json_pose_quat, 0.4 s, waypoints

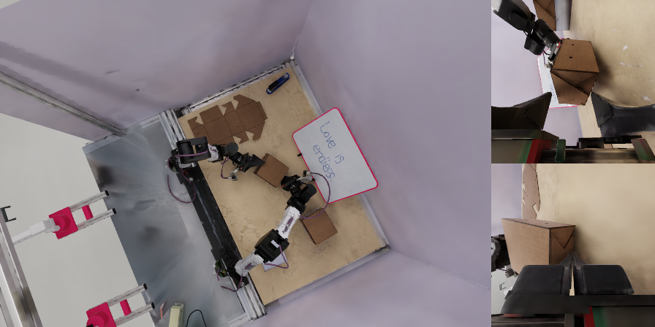R 440 11 20, 12 83 -54, 45 -53 -72, 0. L 359 123 81, 51 -83 -24, -15 19 -97, 88. Camera 236 43 1490, 4 8 -100, 89 -45 0
{"right": {"position": [0.440, 0.011, 0.020], "rotation": [0.452, -0.859, -0.177, -0.163], "gripper": 0.000}, "left": {"position": [0.359, 0.123, 0.081], "rotation": [0.161, -0.226, 0.753, -0.597], "gripper": 0.088}}

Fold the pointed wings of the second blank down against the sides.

{"right": {"position": [0.439, 0.009, 0.021], "rotation": [0.461, -0.855, -0.181, -0.156]}, "left": {"position": [0.365, 0.117, 0.097], "rotation": [0.169, -0.215, 0.750, -0.602], "gripper": 0.089}}
